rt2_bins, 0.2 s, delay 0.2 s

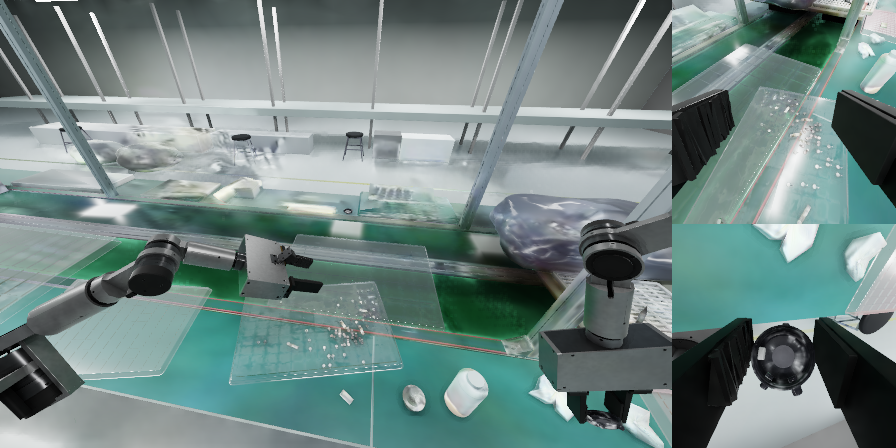R 435 -447 157, -26 -29 -92, -8 -95 32, 44. L 678 60 224, 29 -80 -53, -94 -35 0, 72. Base. Camera 291 -1 639, 82 0 -57, 0 -100 0

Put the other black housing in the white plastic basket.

0 128 128 128 128 128 128 121 128 128 128 128 128 128 0 121 129 124
